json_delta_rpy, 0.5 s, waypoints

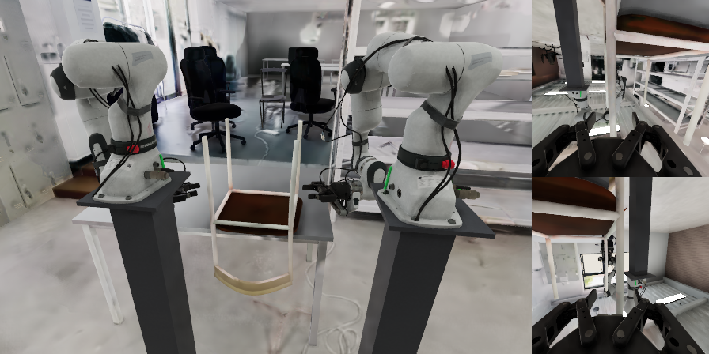R 293 -111 935, -30 95 5, -95 -30 3, 78. L 266 334 928, 22 -96 15, 97 22 -5, 78. Camera -756 -96 1476, 90 13 -42, 14 -99 0

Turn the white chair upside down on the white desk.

{"right": {"position": {"x": 18.6, "y": -19.3, "z": 9.6}, "rotation": {"roll": 0.1, "pitch": 0.9, "yaw": 0.5}, "grip": 0.87}, "left": {"position": {"x": 8.7, "y": 24.6, "z": 4.4}, "rotation": {"roll": -1.4, "pitch": 0.6, "yaw": -0.5}}}
